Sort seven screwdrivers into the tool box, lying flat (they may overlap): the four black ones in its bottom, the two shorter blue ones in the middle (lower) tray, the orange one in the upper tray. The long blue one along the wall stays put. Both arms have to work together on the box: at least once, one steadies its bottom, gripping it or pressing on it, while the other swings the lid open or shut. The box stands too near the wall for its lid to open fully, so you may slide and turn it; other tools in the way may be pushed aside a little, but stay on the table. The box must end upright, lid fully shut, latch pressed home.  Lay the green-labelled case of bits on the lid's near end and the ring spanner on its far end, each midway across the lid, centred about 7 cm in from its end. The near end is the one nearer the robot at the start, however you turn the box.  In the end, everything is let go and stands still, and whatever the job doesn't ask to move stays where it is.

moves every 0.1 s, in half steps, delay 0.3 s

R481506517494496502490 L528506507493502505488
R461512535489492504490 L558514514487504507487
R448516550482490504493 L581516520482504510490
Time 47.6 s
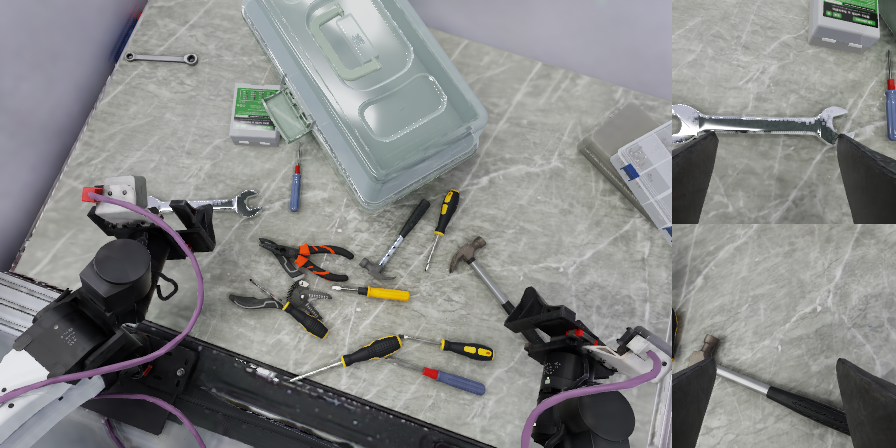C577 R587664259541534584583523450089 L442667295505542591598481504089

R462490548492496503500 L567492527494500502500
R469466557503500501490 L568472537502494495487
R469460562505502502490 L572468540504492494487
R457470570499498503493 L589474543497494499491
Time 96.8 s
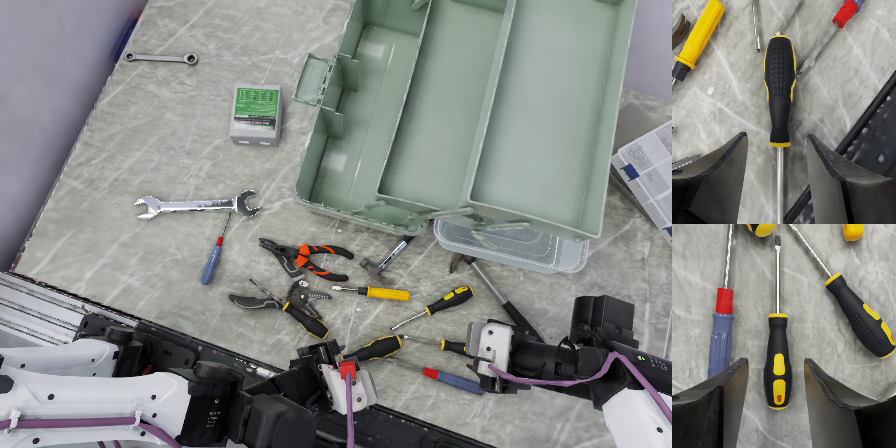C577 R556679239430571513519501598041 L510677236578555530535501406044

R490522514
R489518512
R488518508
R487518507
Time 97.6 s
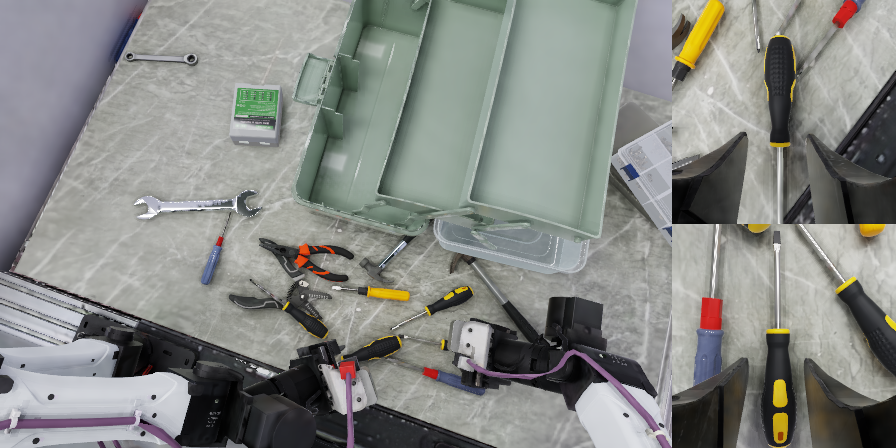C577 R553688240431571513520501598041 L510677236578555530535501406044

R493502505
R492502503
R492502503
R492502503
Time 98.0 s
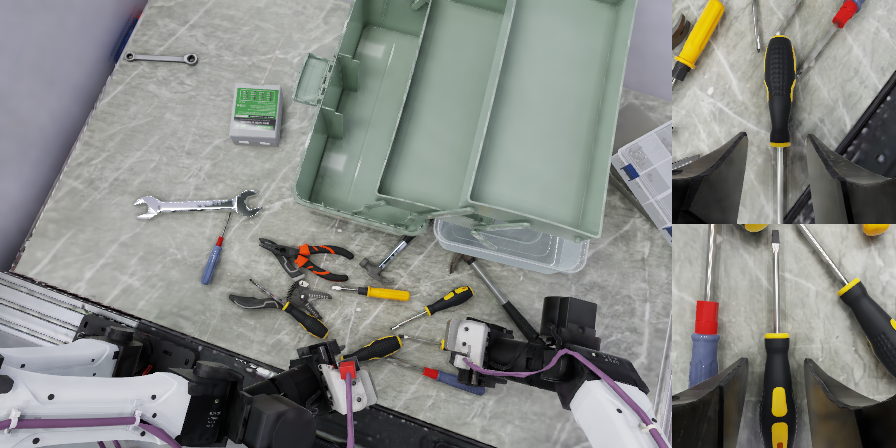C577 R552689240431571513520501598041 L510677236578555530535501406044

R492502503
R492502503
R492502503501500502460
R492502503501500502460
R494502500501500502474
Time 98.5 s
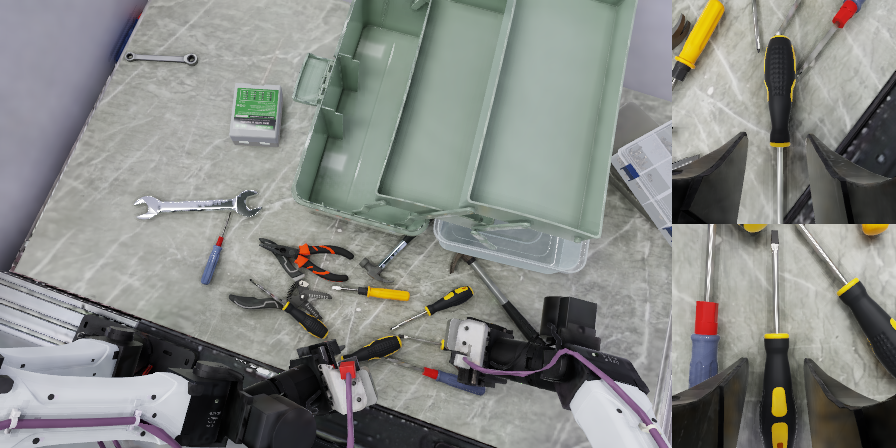C577 R552689240431571514521501598041 L510677236578555530535501406044

R494502500501498502480
R493502498501498502480
R493502498501498502480
R493502498
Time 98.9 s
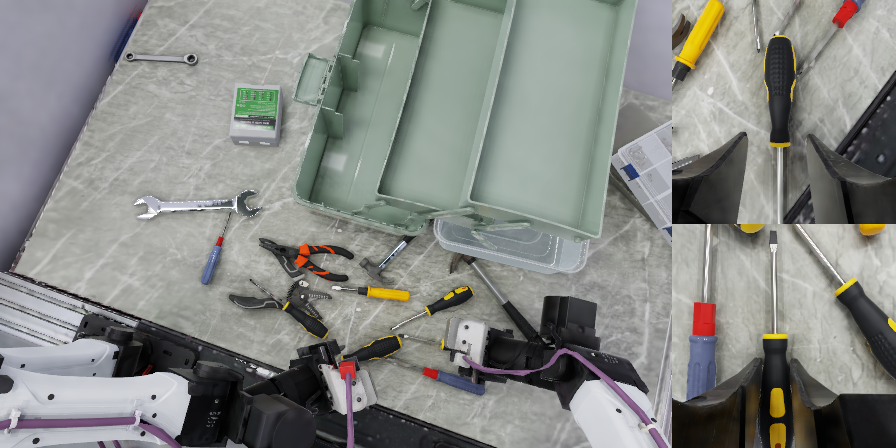C577 R552689240431571514521501598021 L510677236578555530535501406044

R493502498
R509458497501506502490
R526414495503514501490
R502390523504530499490
R474376558506542498490
R432388579504550499490
R413402590496558501490
R416406610500570500490
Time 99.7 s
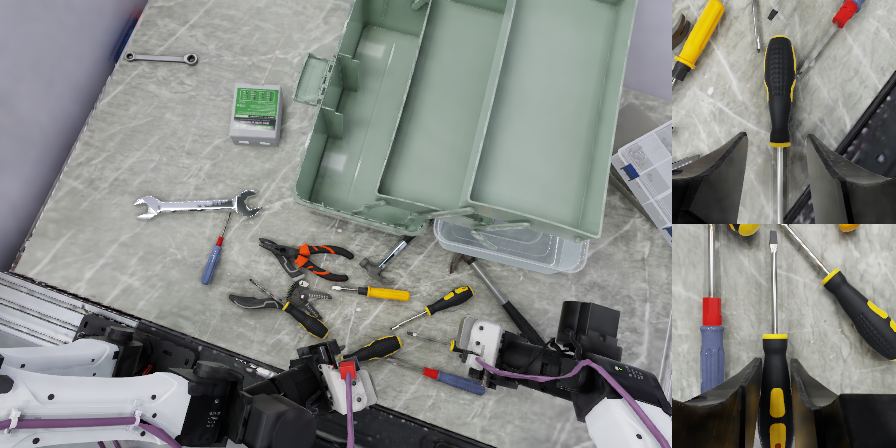C577 R553681241433571521529499596021 L510677236578555530535501406044

R419398631506576498490
R450414611511564500490
R450412615513564502490
R447412614513566500490
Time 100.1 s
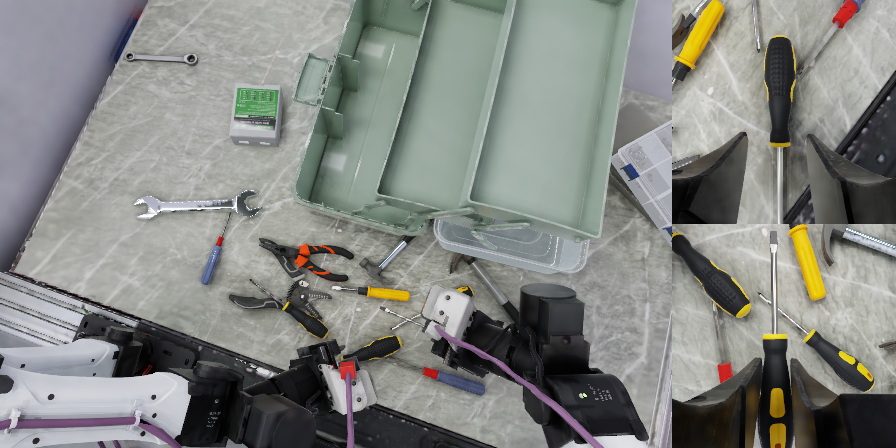C577 R539670249439574528544502590021 L510677236578555530535501406044

R426398628515568499490
R439408609520552502490
R445406609520558502490
R457414596517556500490
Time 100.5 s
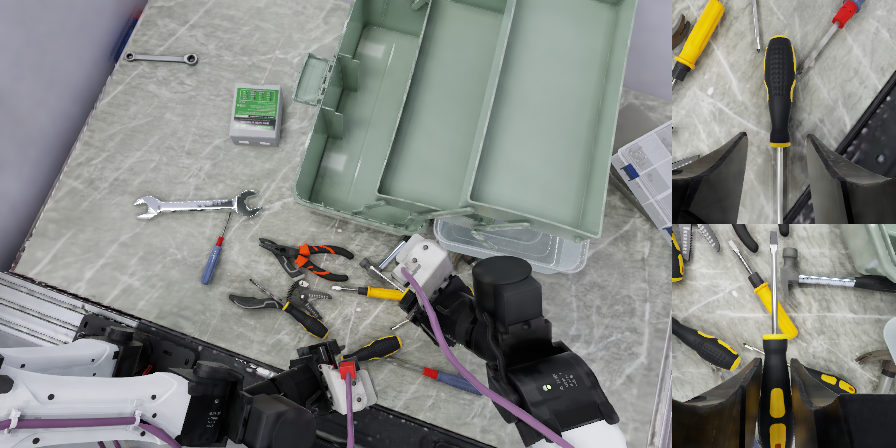C577 R529662260451577541565502576021 L510676236578555530535501406044

R448410599517554500490
R443412590517548500490
R470430566515540499490
R476438570514544497490
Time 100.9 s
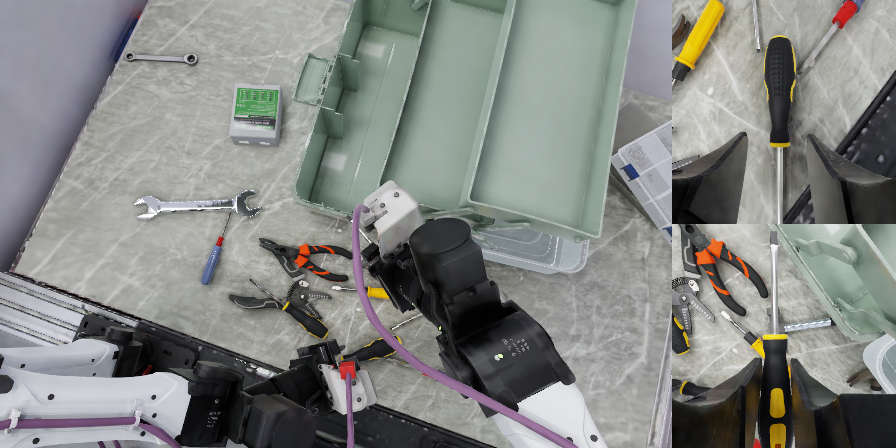C577 R519653274463577552580498560021 L510676236578555530535501406044

R476446576512546498490
R472446582514546497490
R473460590515548499490
R485476590514550497490
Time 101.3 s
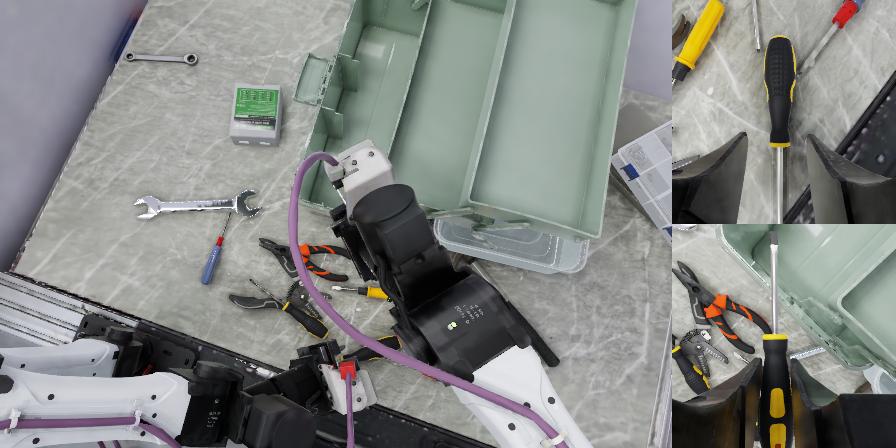C577 R511647283473576559589496546021 L510676236578555530535501406044

R494478585515546499490
R502490589515546499490
R509500586514544497490
R512502595516546498490
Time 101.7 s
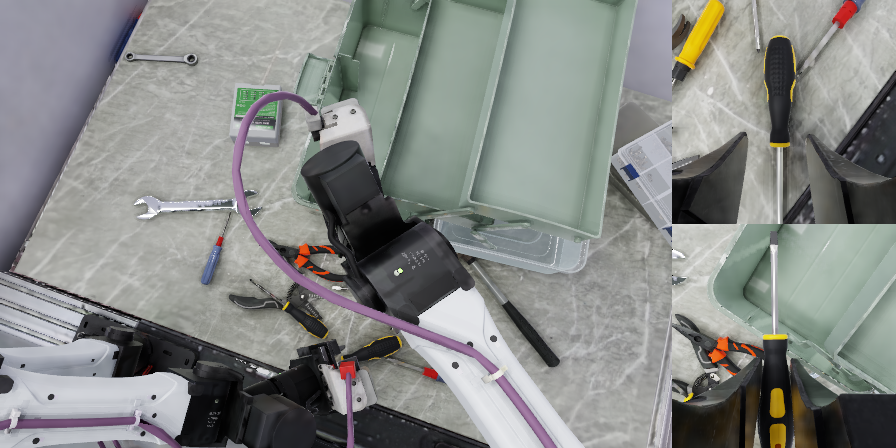C577 R506647295486577563596494529021 L510676236578555530535501406044

R517494577516538498490
R521502571516536498490
R527506571518536498490
R525508582520540497490
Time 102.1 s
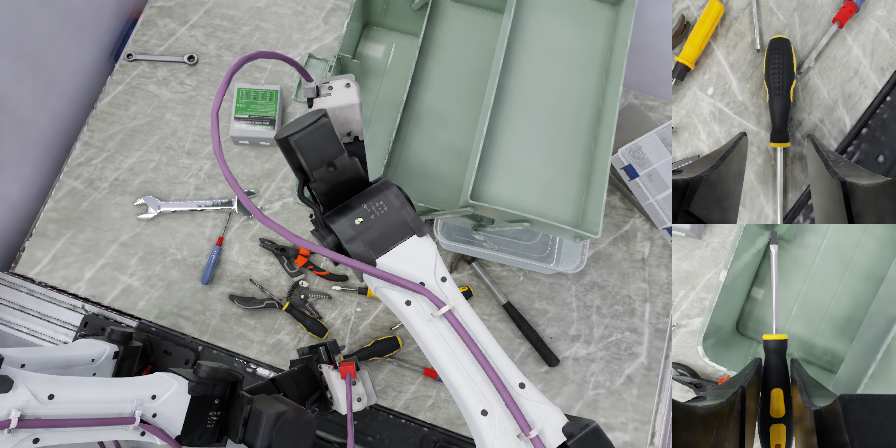C577 R503653305498577564599492513021 L510676236578555530535501406044

R525528572518532498490
R526544555518524498490
R528548537516516498490
R523550536520512502490
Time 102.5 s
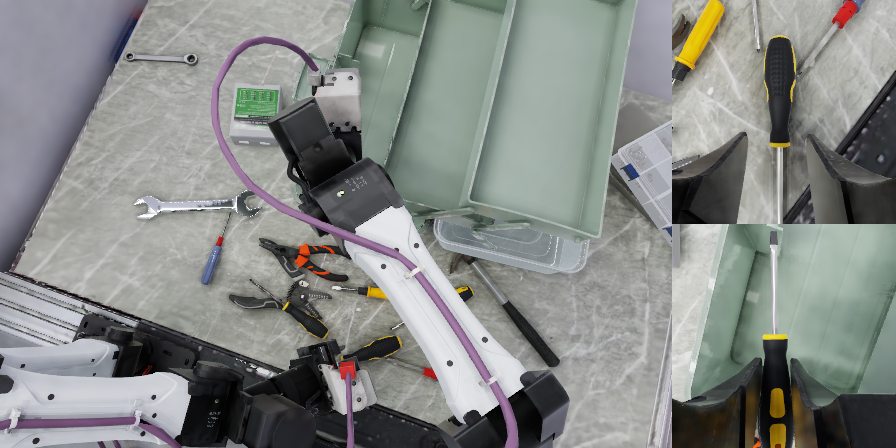C577 R504661312507577564600490501021 L510676236578555530535501406044

R518542540522512503490
R515532543525510504490
R511518543525510504490
R511514543524510502490
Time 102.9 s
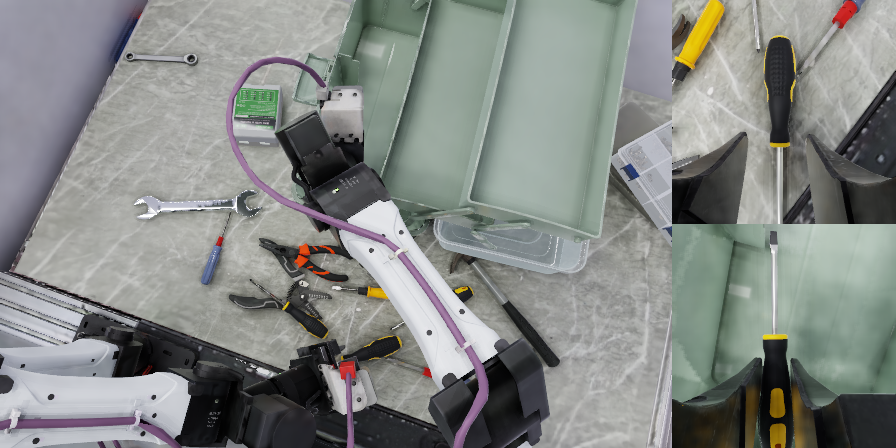C577 R507675312512578561599488497021 L510676236578555530535501406044

R510508541522508501490
R511506538520508502490
R515504535519508500490
R516502533516508498490
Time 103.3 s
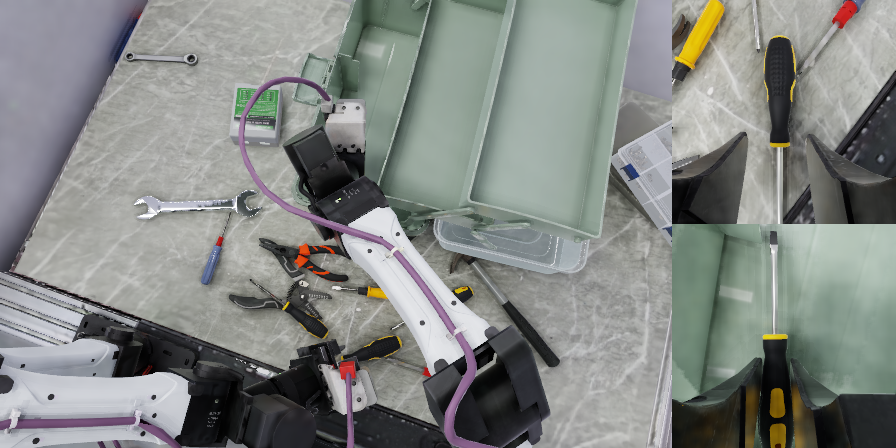C577 R507683313511577563599489496021 L510676236578555530535501406044

R516500533516508498490
R516498533516508498490
R517500530516508498490
R517496530514508497490
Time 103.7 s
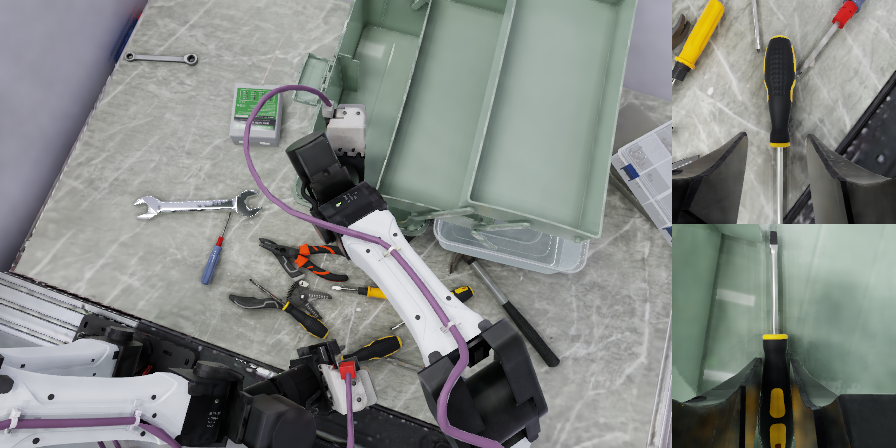C577 R507687313510576564599490495021 L510676236578555530535501406044

R518494528514508497490
R518494526511508496490
R519492523511508496490
R519492523511508496490
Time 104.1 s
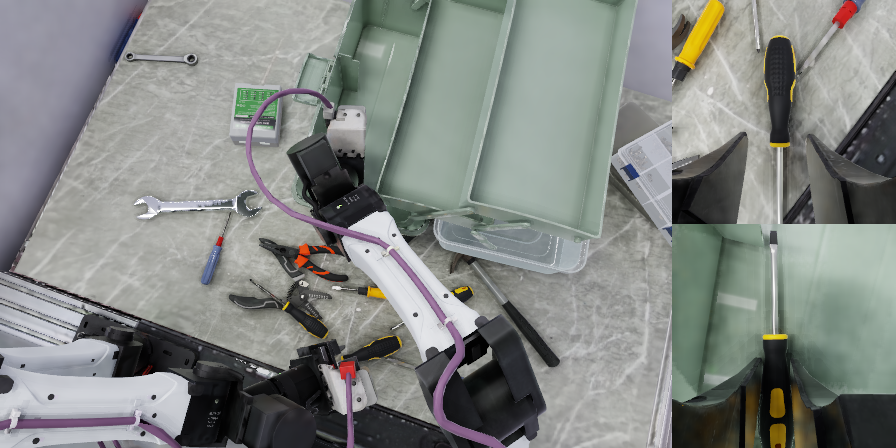C577 R507688314510575565600491495021 L510676236578555530535501406044

R518492521509508497490
R518492521509508497490
R517492519509508497490
R512490517508506497490
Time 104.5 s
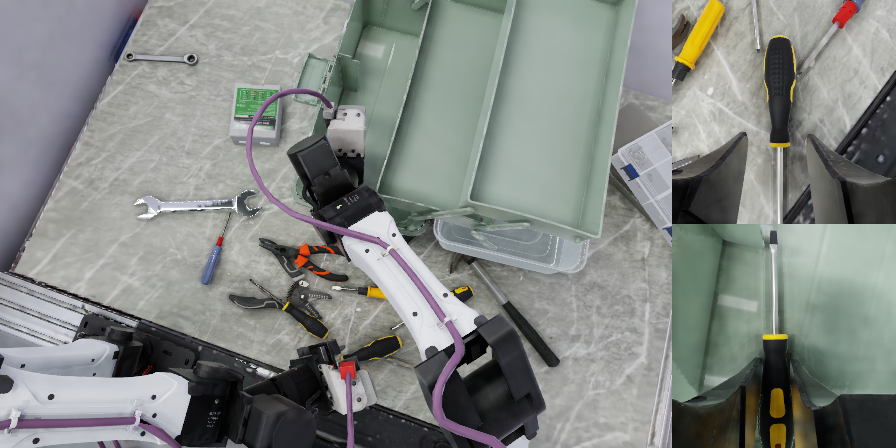C577 R507688315510575566600492495021 L510676236578555530535501406044

R506490511506504498490
R500492506
R495492504
R494494502
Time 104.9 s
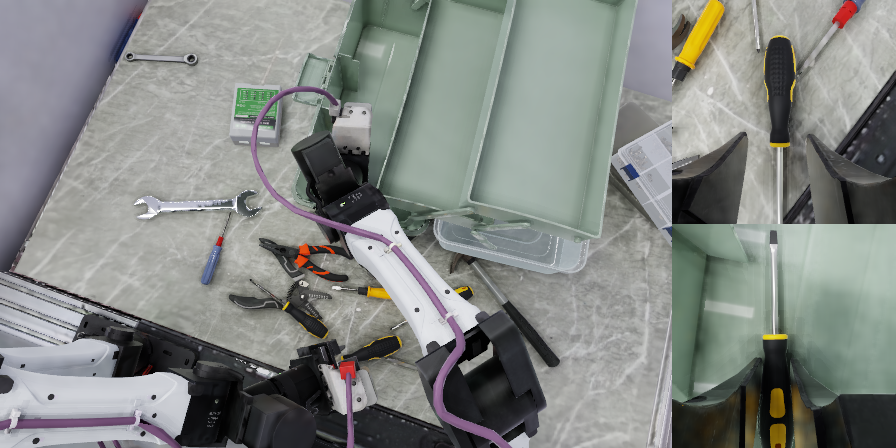C577 R510688317513573567599490491021 L510676236578555530535501406044

R494494502
R494496502
R494494502
R494494502
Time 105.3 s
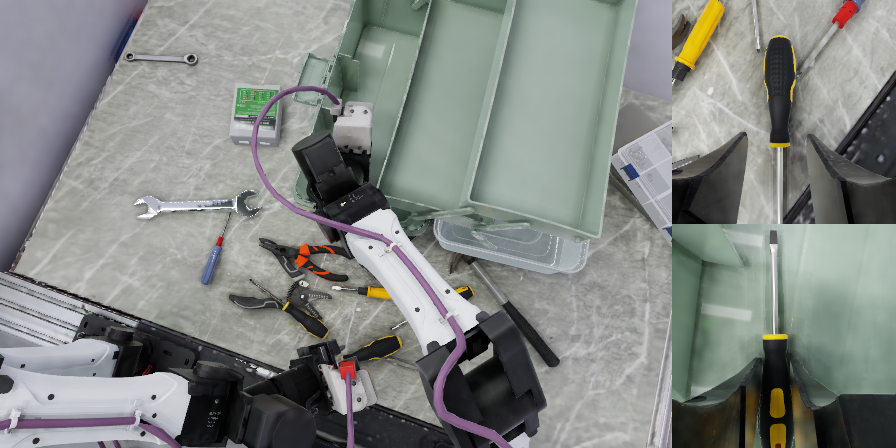C577 R510688317514572568599490490021 L510676236578555530535501406044

R496496501
R497494503
R497494503
R497494503
R496496501
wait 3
R501502497500498500514 L507518502
R501502497500498500512 L514534504
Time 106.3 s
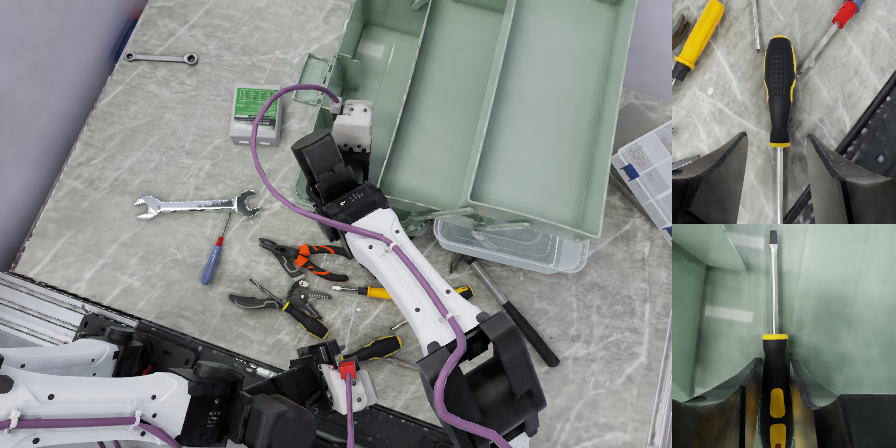C577 R510687318514571569599490490021 L510676236578555530535501406044

R499502498500498500511 L518544504
L516542503
L514526504
L511518507
L506518506
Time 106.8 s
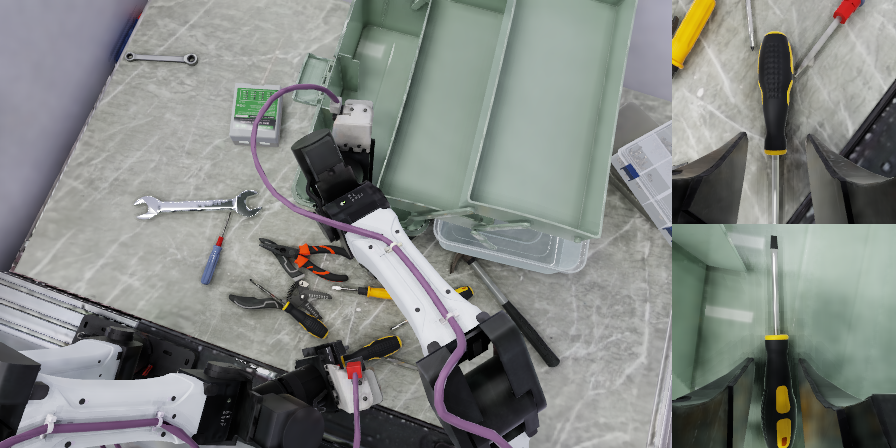C577 R510687318514571569599490490032 L512681235577556530535502406044

R501502497 L503522508
R502504495 L500524506
R502504495 L498526507
R502504495 L498526507
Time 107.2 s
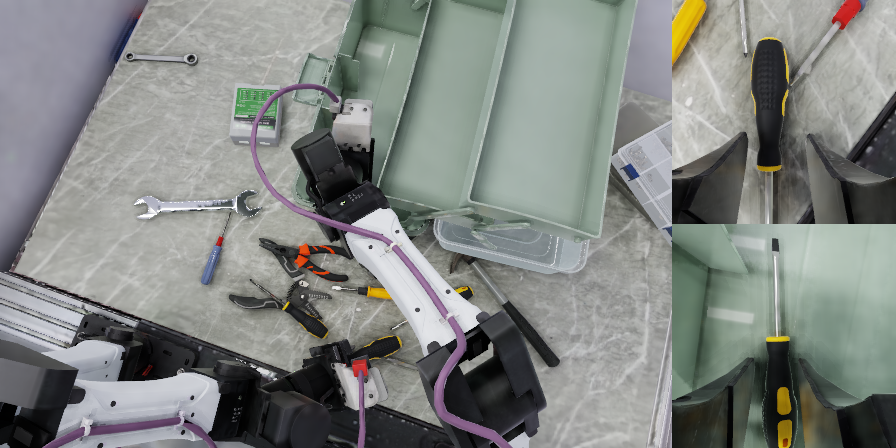C577 R510687318514571569599490490032 L515684235579554530535501406044

L496520508
L492516507
L492510507
R497496499 L489510506
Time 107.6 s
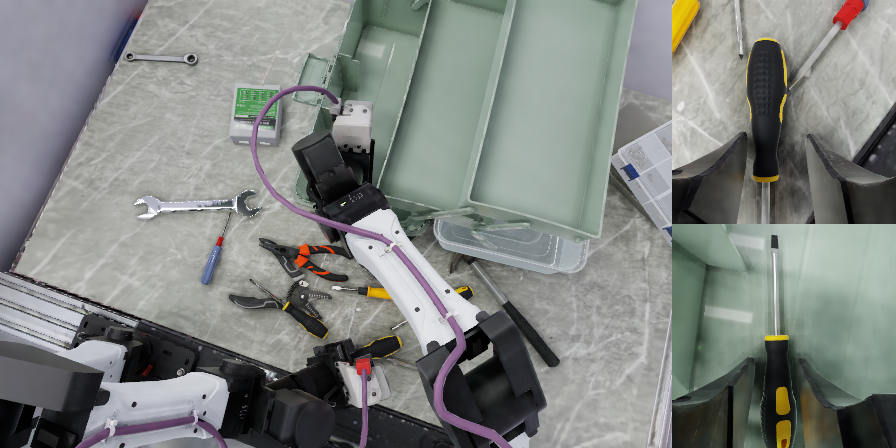C577 R510688318514571569599490491032 L516686235579554530535500406044

R498496501 L487510507
R500496500 L487512507
R500496500 L487512505
R500496500 L489510504
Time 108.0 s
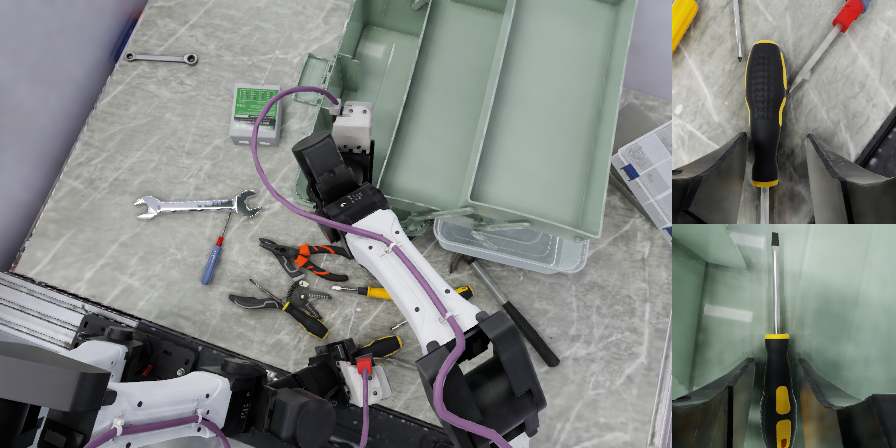C577 R510688318514572569599490491032 L516687236579553530535500406044

R500496500 L494506500
R500496500 L496502501
R500496500 L496502501
R500496500 L496502501
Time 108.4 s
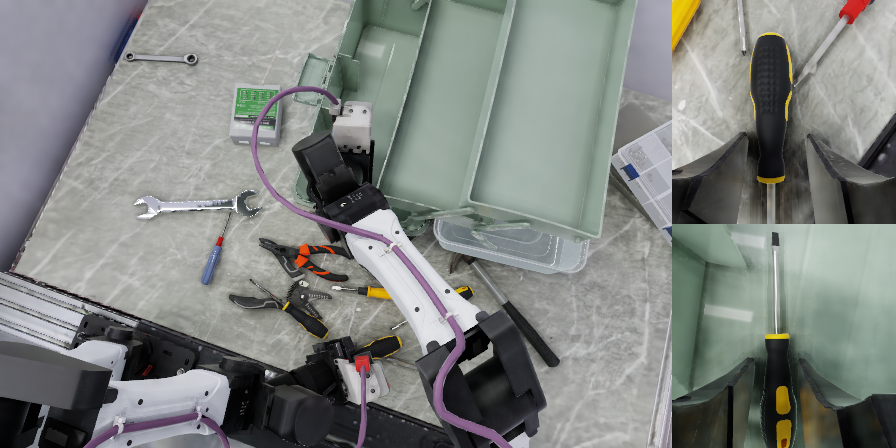C577 R510688318514572569599490491032 L515688236579554530535501406044

R500496500 L496502501
R500496500 L496502501
L496502501
L496502501
L496502501
L496502501
L496502501
L496502501
L498502501
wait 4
R498466501
R496436501
R492408503
R489410510
R489404510
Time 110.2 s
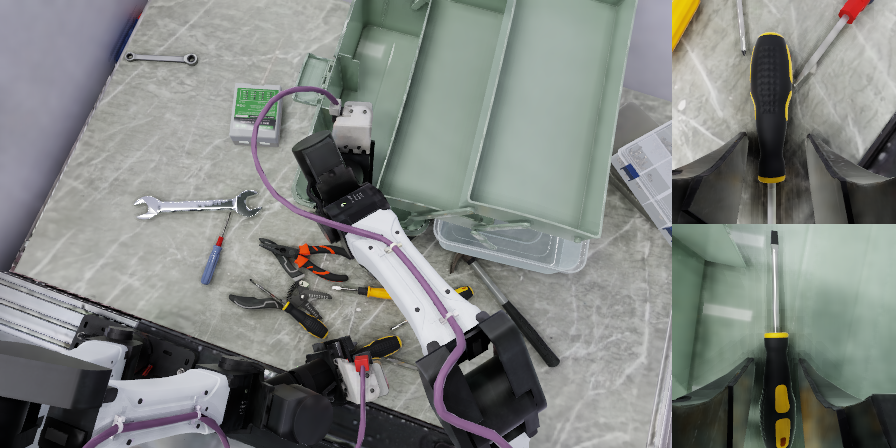C577 R510688317514572568599489491032 L515688236579554529534501406044

R491410503
R491408499
R491430499
R489428487497498499500
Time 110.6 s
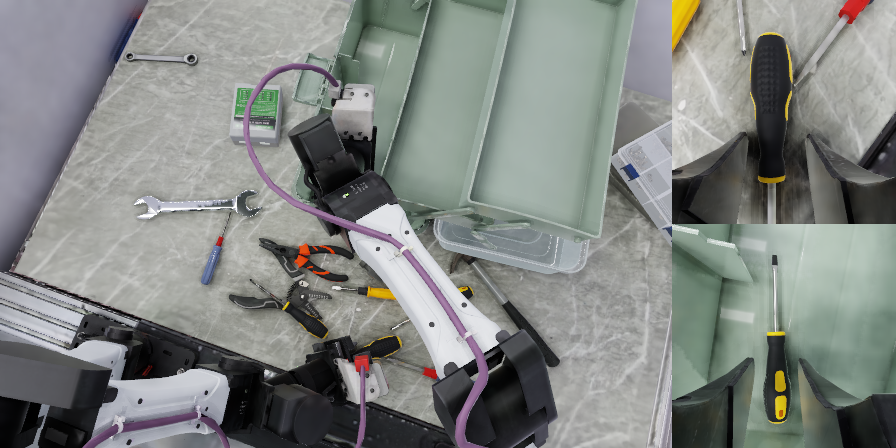C577 R509675318513571569599490491032 L515688236579554529534501406044

R487430475495496498500
R483424470495494498500
R474428450498484501500
R471446425496476501500
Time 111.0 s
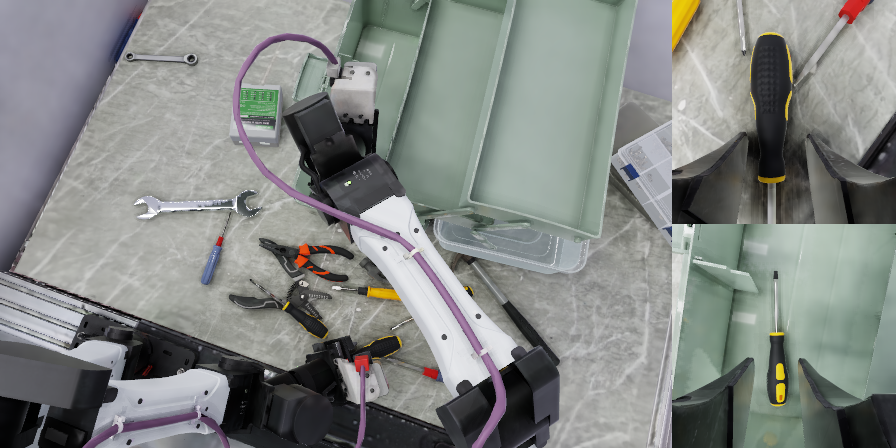C577 R509664319513571569599490491032 L515688236579554529534501406044

R470464409496468499500
R474482403493462498500
R477496411496458499500
R482508424496460499500
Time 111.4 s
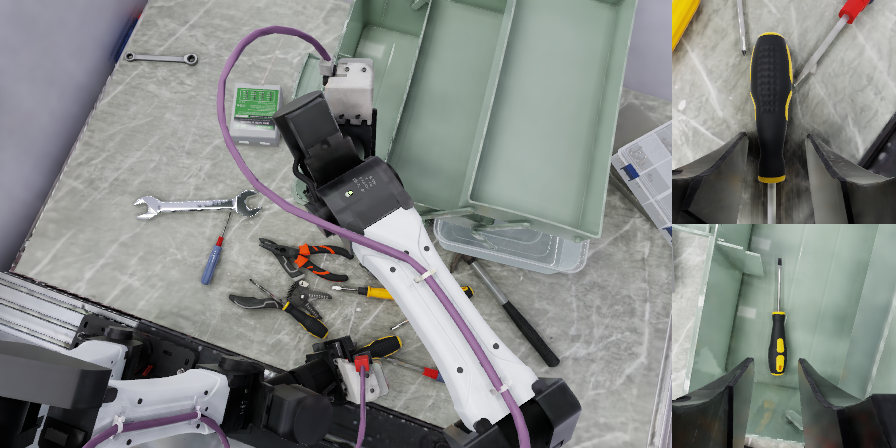C577 R507654311509572568599490497032 L515688236579554529534501406044

R495516432496460501500
R503518437499458503500
R510524439499458503500
R518526443499458503500 L498502501500500500460
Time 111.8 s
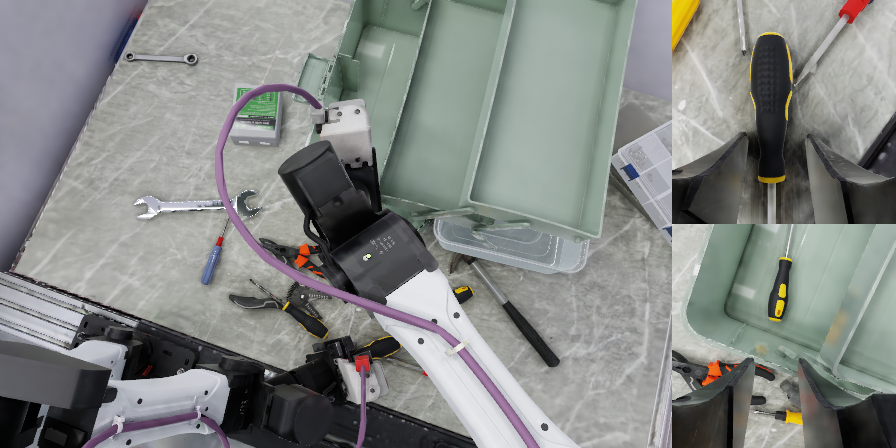C577 R507652295499576565598489514032 L515688236579554529534501406044

R522526450501458504500 L498502501500500500460
R529532451501458504500 L498502501502500499469
R520526472501470504500 L498502501502500499481
R520524472501468504505 L498502501502500499481
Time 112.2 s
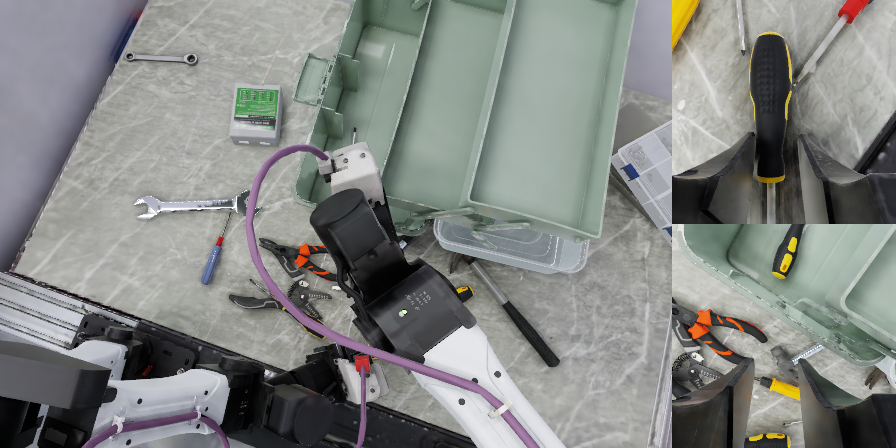C577 R511654282487578561594490532032 L515688236579554529534501406026

R518526468501466504505 L498502501502500499481
R533538450498462501500
R523530464498470501500
R520524465499466503500 L489474498500496500490
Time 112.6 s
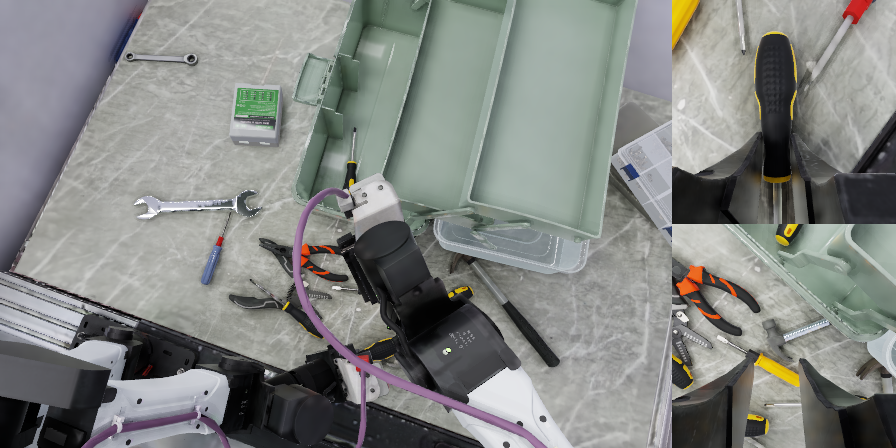C577 R518657274478578558589492545035 L515688236579554529534501406020

R521528463499464503500 L477446495499492498490
R536542445496460501500 L467420490499488498490
R525534457496468501500 L482422491497488492490
R523530458496466501500 L497414510493482486490
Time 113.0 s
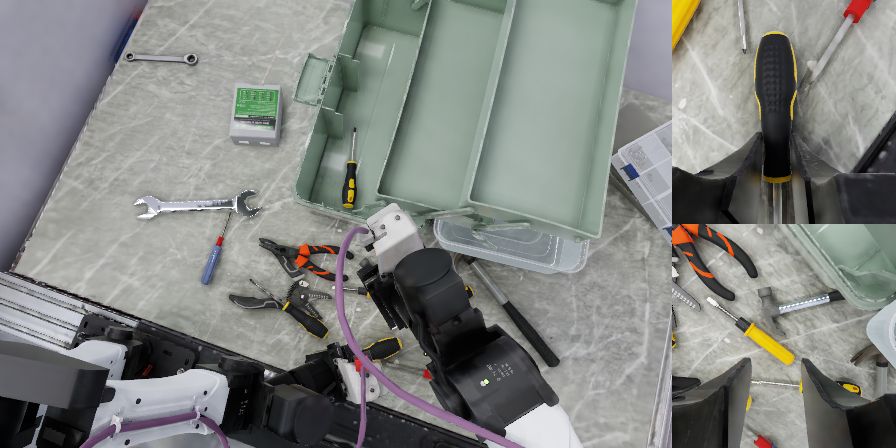C577 R524660266471579554583492555037 L514687237577556530535502406020

R526534453494462502500 L509412533492476484490
R541550435489460500500 L511400549490470482490
R529542445491466499500 L518406540492474477490
R524538441489464500500 L522404543491474475490
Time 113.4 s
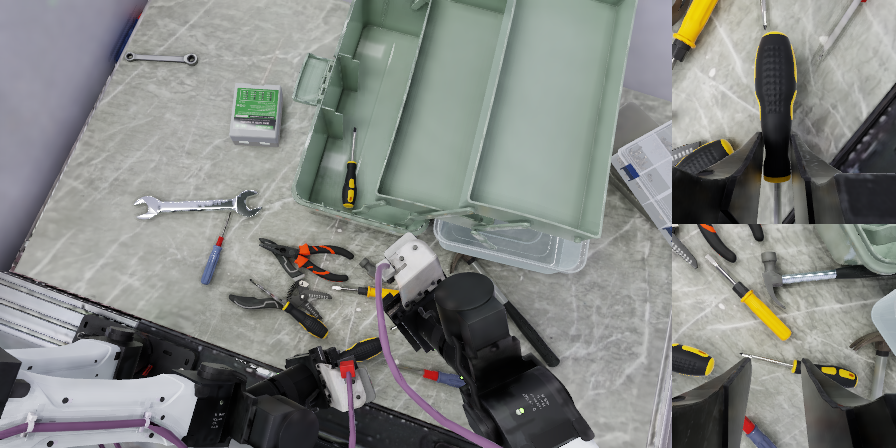C577 R531663259464578551575492565037 L507681237573560533537506407020

R525540438489460500500 L517408547492476477490
R539550425485458501500 L515402560490472478490
R530544436485466501500 L521406548491478475490
R525542432485462501500 L524402544491478474490
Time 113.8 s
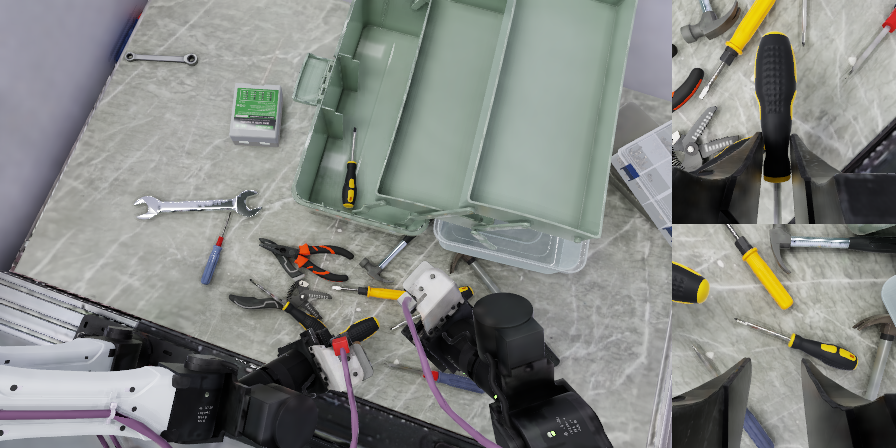C577 R537666252459579545567492574037 L505673244569560540548504412020

R523542428486458503500 L520406544492480477490
R534548416484454503500 L517398555490476478490
R526540429484462503500 L522406543491480475490
R516536431485462505505 L522406543491480474490
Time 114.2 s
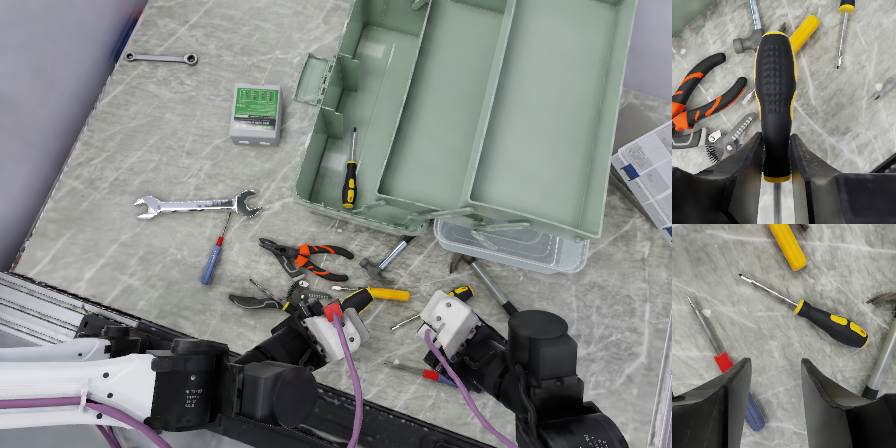C577 R545670244455580539557492582037 L503665253564560548558503418020

R511534435486462507505 L520408544491480475490
R517536428484462508500 L516402558491476475490
R510528439486470509500 L522408545494482472490
R498524448487472511500 L524416551494482472490
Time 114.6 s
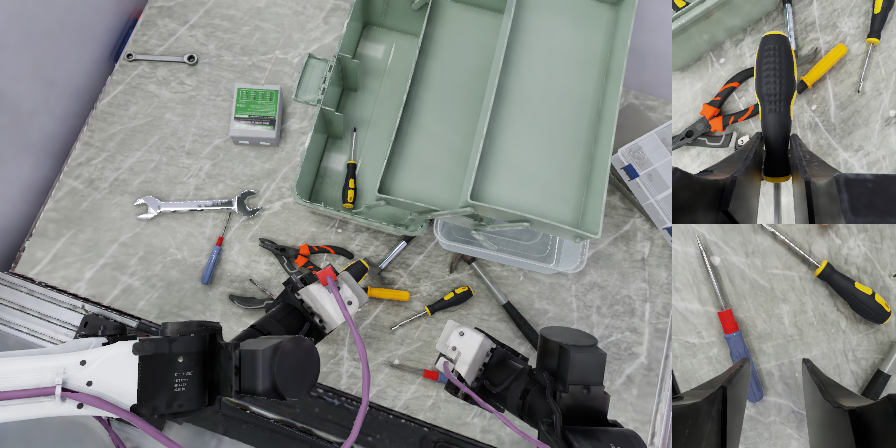C577 R552674236452582531546493589039 L501657261558561553567501426020

R490520453485476512500 L524426557493480475490
R491520457485478512500 L525418576493474475490
R489518462486484514500 L532426561495480474490
R484516467486488514500 L535442562496480476490
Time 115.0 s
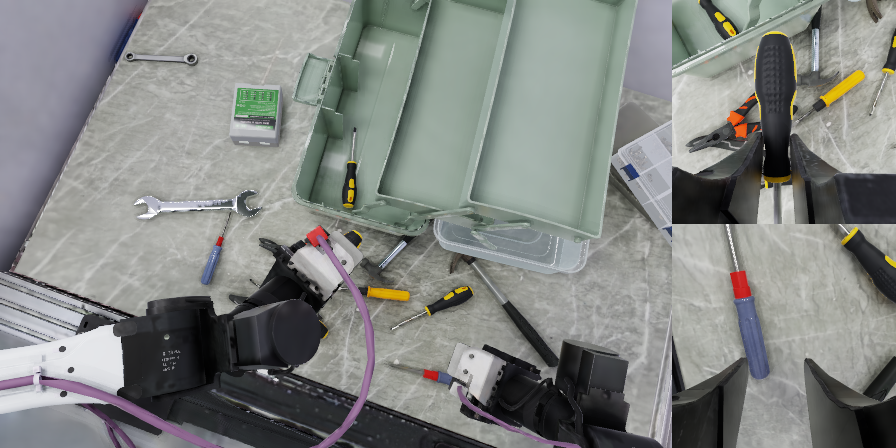C577 R557676231451584525536493593041 L499650269553562558575499434020

R480514473484490514500 L536456566496480476490
R479512476484494516500 L537456587496474476490
R477512478484496516500 L538452571497480473490
R478510480486496515500 L544458571499482473490
